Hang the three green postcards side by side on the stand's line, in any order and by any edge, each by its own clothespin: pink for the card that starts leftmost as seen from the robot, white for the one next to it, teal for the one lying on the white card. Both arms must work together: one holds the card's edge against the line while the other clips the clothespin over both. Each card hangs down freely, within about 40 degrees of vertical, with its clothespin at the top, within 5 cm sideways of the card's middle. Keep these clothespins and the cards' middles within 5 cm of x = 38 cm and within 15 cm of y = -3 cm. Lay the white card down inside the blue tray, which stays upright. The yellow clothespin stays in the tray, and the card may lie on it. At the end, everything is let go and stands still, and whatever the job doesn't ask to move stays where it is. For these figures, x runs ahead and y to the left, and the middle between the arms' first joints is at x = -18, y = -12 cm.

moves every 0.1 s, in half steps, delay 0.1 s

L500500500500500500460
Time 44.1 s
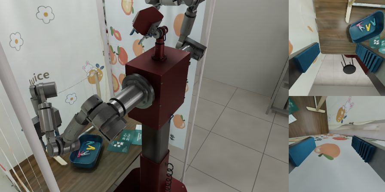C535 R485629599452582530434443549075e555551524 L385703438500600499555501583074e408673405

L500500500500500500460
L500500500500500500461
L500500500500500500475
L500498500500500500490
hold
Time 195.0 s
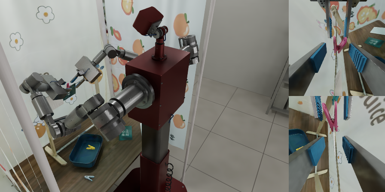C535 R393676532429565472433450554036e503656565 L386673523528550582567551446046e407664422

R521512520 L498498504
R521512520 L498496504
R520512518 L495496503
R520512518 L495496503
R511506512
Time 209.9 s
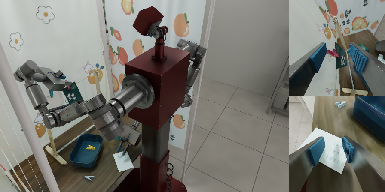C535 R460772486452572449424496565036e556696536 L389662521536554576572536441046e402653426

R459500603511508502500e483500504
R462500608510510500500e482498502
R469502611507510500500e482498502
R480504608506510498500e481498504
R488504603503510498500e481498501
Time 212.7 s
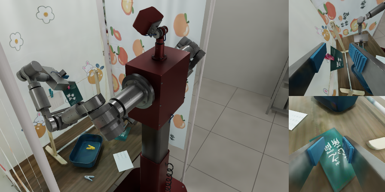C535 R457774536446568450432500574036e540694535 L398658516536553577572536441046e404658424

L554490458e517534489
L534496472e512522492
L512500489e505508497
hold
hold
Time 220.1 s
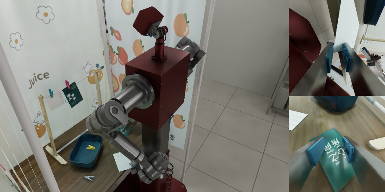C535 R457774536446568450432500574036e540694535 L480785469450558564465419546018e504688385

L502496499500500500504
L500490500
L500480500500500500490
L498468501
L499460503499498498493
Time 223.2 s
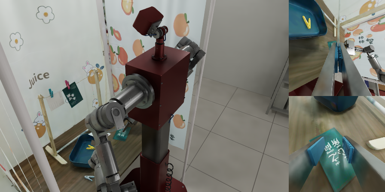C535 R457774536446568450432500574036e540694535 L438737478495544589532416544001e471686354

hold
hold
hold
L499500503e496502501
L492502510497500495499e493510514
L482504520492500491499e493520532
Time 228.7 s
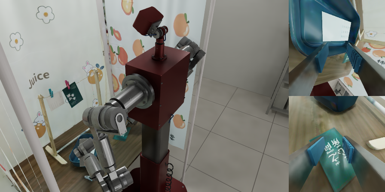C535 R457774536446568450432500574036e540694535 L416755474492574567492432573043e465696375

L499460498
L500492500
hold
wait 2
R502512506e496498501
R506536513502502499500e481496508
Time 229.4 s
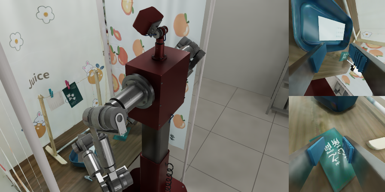C535 R458775536446568450432500573036e539694535 L415750474492573567492432573046e465696375

R503544508e472492512
R498530497498500501500e473492511
R495512496e486496507
hold
hold
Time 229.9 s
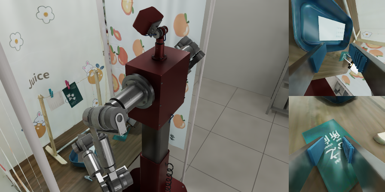C535 R457782537446568450432500574036e535692537 L415750474492573567492432573046e465696375

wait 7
R511502495502496499500
R523502491502494499500
R527502489502492499500
R527502489502492499500
R528502488502492499500
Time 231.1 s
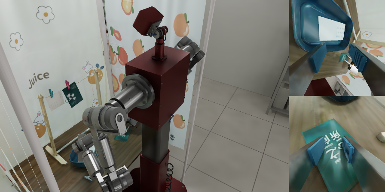C535 R462782536448569449429499571036e537693536 L415750474492573567492432573046e465696375

R529502490502492499500e528510498
R522502493e528510505
R523502491499496498500
R526502492501494497500
R528502491502492499500
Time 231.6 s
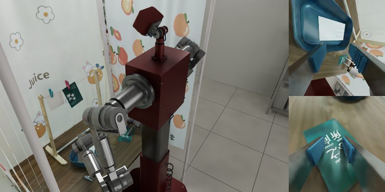C535 R468782533452569446425500567036e542695534 L415750474492573567492432573046e465696375

R529502490502492499500
R529502490502492499500e528508502
R529502490502492499500e532508505
R524502493502494499500
R524502493502494499500
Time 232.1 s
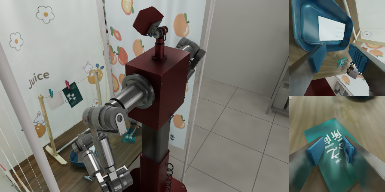C535 R474782531456570444421499562036e547696534 L415750474492573567492432573046e465696375

R527504494503492498500
R529504492505492497500
R529502492505492497500e531506503
R533502492503492498500e536506507
R533504495503492498500
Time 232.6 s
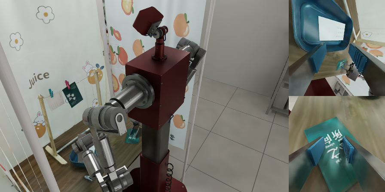C535 R481782529461573444417498556036e552697532 L415750474492573567492432573046e465696375

R531502496507492495500
R531502496510492493500
R531504496510492493500e534502501
R531502496509490496500e539504507
R535504498511490495500
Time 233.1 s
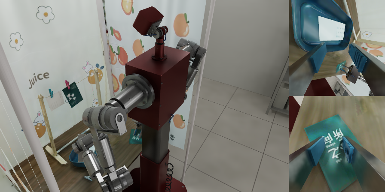C535 R488782528467578447414498550036e559697531 L415750474492573567492432573046e465696375

R535504498510492493500
R532504497510492493500
R532502497511492495500e533500506
R535502498509490496500e540502512
R538504498508490494500
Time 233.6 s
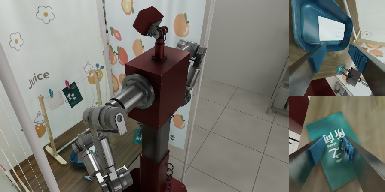C535 R495782527474584453410497544036e566697530 L415750474492573567492432573046e465696375

R533502499510492493500
R533502499511492495500
R535504498511490495500e531498510
R534504496510490493500e533500516
R534502501510492493500
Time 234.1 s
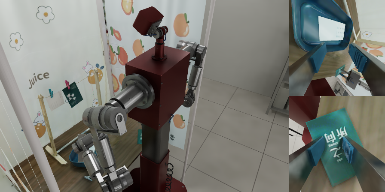C535 R503783527482589459407498537036e572697530 L415750474492573567492432573046e465696375

R523502501507494495500
R510502500
Re506500508
Re506500508
hold
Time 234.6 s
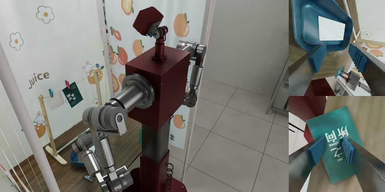C535 R506783527484591461406499535036e574696531 L415750474492574567492432573046e465696375

R504480499
R504460499
R502446499
R501438497e513500508
R501464497e511500512
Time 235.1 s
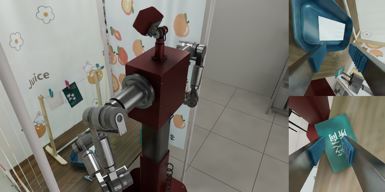C535 R507773527485591462406500535036e576696531 L415750474492574567492432573046e465696375

R502494499
hold
R499502498
R500500500
R500500500
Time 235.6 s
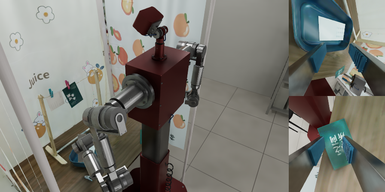C535 R507772527486591462406500534036e578696531 L415750474492574567492432573046e465696375

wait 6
R501502497e503500498
R498504489499500506500e512498492
R498508479498500511500e524494486
R500512471499502516500e534490479
R500514464498502518500e542484473
R501512458497504521500e549480472
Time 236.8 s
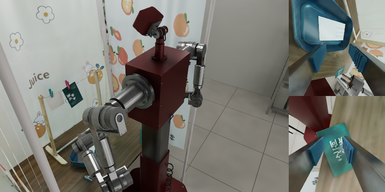C535 R506774521475589461407490535036e584693527 L415750474492574567492432573046e465696375

R503508459498506526500e555474467
R507504461501506526500e560468464
R510500464502508525500e560464464
R514496471504510524500e558458465
R520490476507512524500e558454465
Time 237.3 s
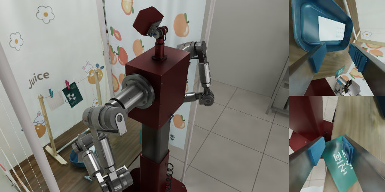C535 R508775512453581465415468541036e598685519 L415750474492574567492432573046e465696375

R523484484510514522500e557450466
R528482491511514519500e552450469
R529480497511512517500e545450474
R530478501511512512500e539454479
R529480504511512509500e534458482
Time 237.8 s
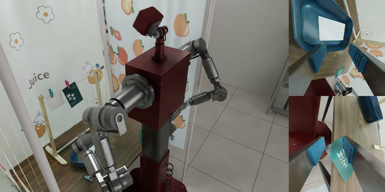C535 R514770511436574479427449546036e611673512 L415750474492574567492432573046e465696375

R526482506510510508500e526464485
R521486505507506507500e519472489
R512492504505504504500e511484495
R506498501e503494498
hold
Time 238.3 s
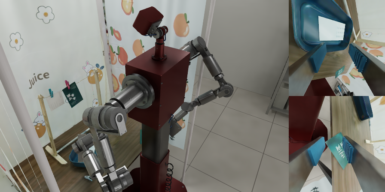C535 R518767512431572488432443546036e615667509 L415750474492574567492432573046e465696375

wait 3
R500502500e500502500
R496506498501502502500e496502498
R492512498505506504500e490506492
R491520497509508506500e485508489
R489524495510508508500e481510486
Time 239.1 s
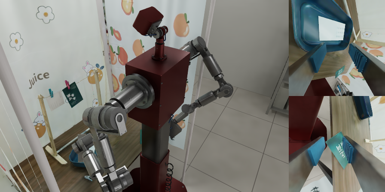C535 R518769512429570493435439546036e614667507 L415750474492574567492432573046e465696375

R488524496513510508500e477512484
R491526497514514507500e472510480
R495524493516514506500e471510479
R500520493521512505500e469510480
R504518495521512505500e468510481
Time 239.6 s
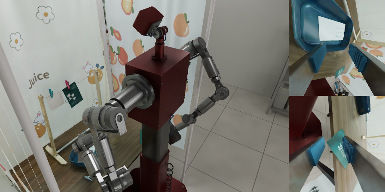C535 R517776510425566511444429542036e607670503 L415750474492574567492432573046e465696375

R508512494521512503500e468510481
R510506493522510500500e469508483
R514504493520510501500e470508484
R515500494520508501500e471508486
R514496495519506499500e475504488
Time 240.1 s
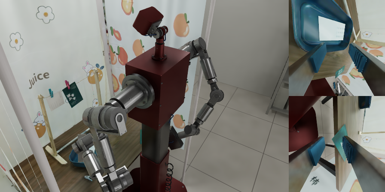C535 R520778509427561530448421533036e600672499 L415750474492574567492432573046e465696375

R512494497515506497500e480502489
R509494496511504498500e486502493
R506496498506502501500e491502497
Re494502499
hold
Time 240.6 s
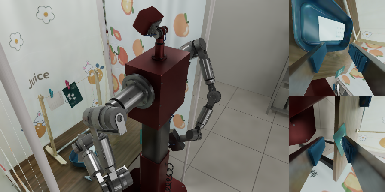C535 R523777508428559537448419527036e596673497 L415750474492574567492432573046e465696375

hold
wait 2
R489508505
R481514508
R475514510
R477514509
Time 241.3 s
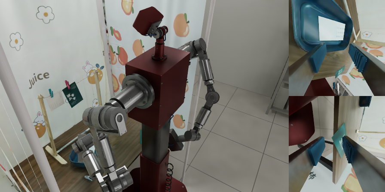C535 R519779509428558537448419527036e594675498 L415750474492574567492432573046e465696375

R478516510500498500500e492520520
R481514508e496518522
R482512510
R480514509
R477516509
